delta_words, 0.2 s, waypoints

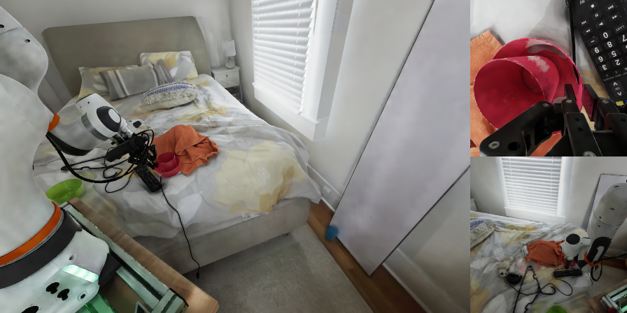R -403 490 649, 32 94 10, -92 33 -20, 16. Camera 527, -5 59 81, 100 8 0

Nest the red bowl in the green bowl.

R left 4 down 6 away 5 tipaway 1 tipleft 1 open 1
